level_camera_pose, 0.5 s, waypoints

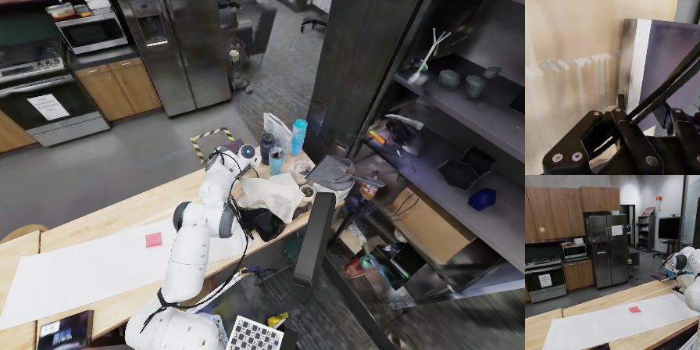R -121 1079 860, -16 84 52, -38 -54 75, 35. Camera 1116, 0 82 57, 100 0 0
R470770465484584552462446575035

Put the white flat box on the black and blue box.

R467772465482584552460446574043
